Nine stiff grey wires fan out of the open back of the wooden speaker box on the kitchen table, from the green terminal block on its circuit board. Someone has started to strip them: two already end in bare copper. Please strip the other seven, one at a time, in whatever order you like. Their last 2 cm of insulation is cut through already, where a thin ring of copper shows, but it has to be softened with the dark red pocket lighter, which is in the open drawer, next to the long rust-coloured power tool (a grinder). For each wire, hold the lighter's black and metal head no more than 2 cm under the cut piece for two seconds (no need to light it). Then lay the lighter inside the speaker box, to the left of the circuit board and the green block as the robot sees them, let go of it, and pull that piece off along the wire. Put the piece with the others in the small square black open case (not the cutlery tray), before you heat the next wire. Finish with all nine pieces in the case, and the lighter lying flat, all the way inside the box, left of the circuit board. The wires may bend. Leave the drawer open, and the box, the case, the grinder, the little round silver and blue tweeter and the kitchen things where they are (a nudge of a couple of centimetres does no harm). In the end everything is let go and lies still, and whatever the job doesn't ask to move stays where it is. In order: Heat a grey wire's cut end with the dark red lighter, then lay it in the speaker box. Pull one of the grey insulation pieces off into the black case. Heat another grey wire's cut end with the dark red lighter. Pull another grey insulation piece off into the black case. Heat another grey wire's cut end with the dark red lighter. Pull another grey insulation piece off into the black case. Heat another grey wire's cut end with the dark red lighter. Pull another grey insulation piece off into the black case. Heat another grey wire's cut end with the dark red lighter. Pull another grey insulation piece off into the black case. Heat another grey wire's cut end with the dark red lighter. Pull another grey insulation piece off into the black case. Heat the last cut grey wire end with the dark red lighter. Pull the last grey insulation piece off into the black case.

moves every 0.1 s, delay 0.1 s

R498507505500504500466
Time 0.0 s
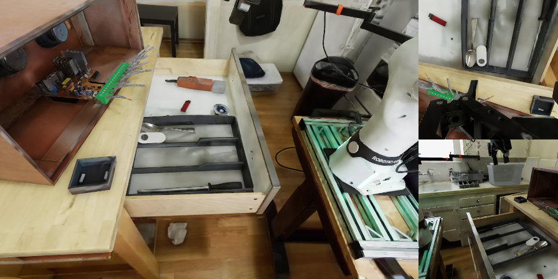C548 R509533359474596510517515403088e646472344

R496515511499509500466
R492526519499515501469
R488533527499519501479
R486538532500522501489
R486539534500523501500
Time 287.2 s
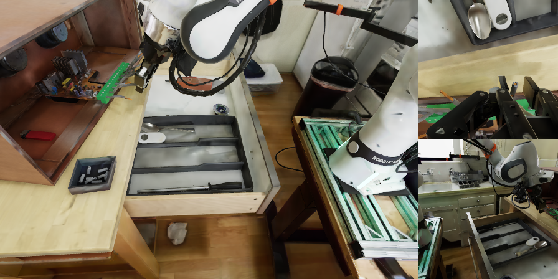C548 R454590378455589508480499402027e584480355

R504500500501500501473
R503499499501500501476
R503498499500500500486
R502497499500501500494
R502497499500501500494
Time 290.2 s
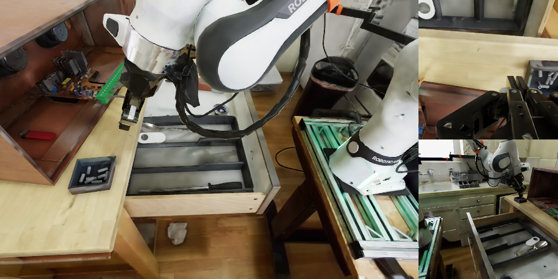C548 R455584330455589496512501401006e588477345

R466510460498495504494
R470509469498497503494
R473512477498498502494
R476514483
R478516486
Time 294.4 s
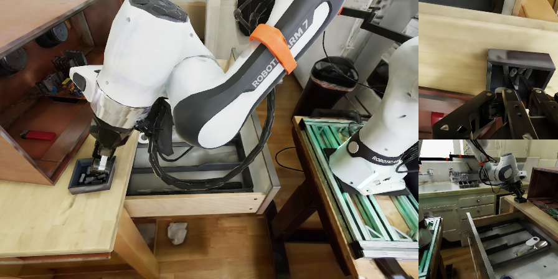C548 R443597311451587491519500402014e572487341

R499502500
hold
R498499500
R498499500
R498499500
R498499500
hold
R499490500
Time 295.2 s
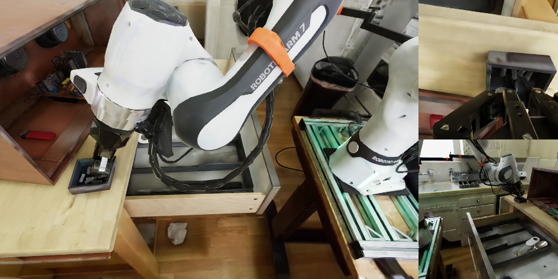C548 R443597311451587491519500402014e572488341

R500481500
R502460500
R506442501
R524434505501499498540
R541433508502498498540
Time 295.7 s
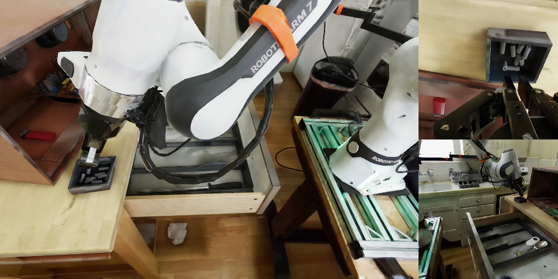C548 R440588311449586490517499402015e575485341

R552446510502498497540
R557460511502498497540
R552475510502498496540
R544485509502498496540
R533494507502499497533
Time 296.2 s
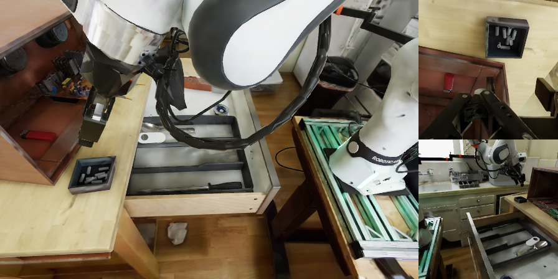C548 R450569312449585490518499402059e590476341

R525499505502499497524
R520502504501499497515
R516502504501499497505
R514501503
R514500503
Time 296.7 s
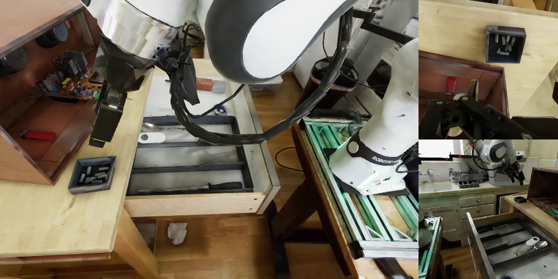C548 R454568313450586491518500402088e594474341

R512499502
R510499502
R506499501
R502500501
hold
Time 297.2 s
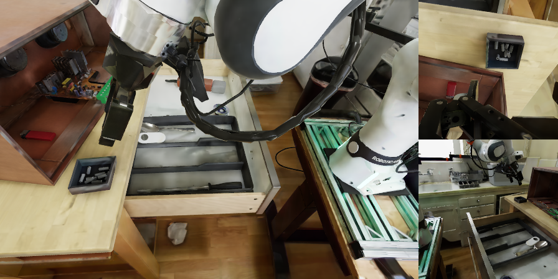C548 R457567314451587491519500402088e597473341

R498501500
R498501500
R498501499
R498501499
R498501499
R498501499
R498501499
R498501499
R498501499
R498501499
R498500499
R497500499
R497499499
R497499499
R497499499
R498499499
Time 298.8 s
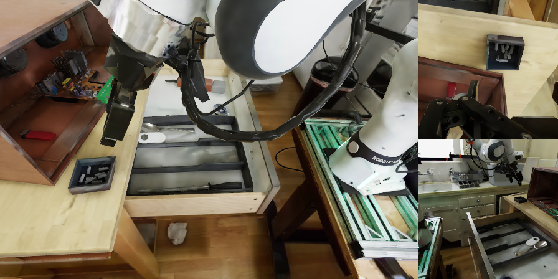C548 R458568314452587491519500402088e597473341

hold
hold
hold
hold
hold
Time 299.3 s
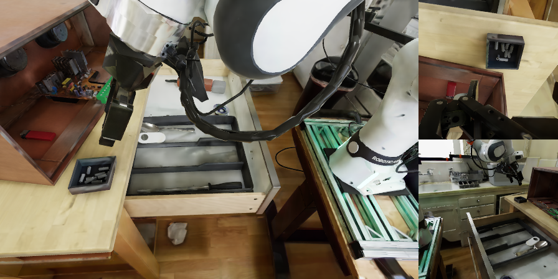C548 R457568314452587491519500402088e596473341

done
